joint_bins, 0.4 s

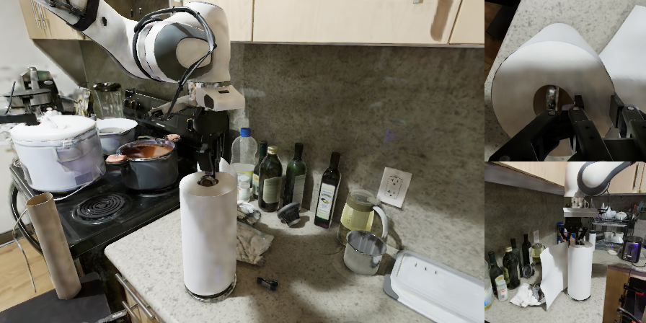R joints -1 -11 14 -135 2 124 60, 465 100 293, -1 -1 -100, 76 65 -1, 30. Camera 177 -364 576, 57 71 -41, 78 -62 2

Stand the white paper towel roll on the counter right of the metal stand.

128 116 126 160 129 84 126 0
